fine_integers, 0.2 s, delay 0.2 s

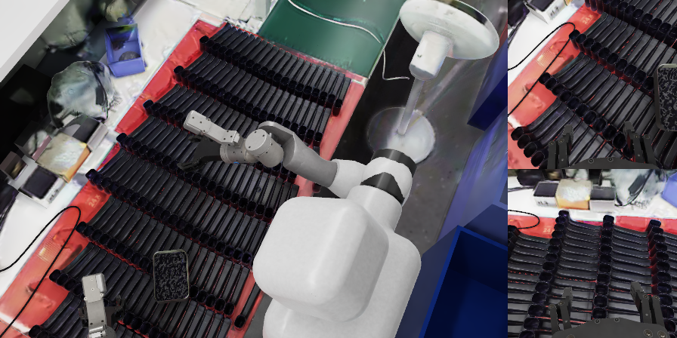R 468 -220 212, 80 13 -58, 16 -99 0, 72. L 451 198 193, 51 -42 -75, -74 -65 -14, 64. Camera 53 208 1379, 19 -36 -91, -89 -46 0
46767,-22023,21181,-27244,-2240,-13957,7240,45071,19776,19252,25172,-12204,10243,6360

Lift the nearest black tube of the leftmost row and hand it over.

46767,-22023,21181,-27244,-2240,-13957,7240,39660,10896,18660,21323,-19202,7585,5228
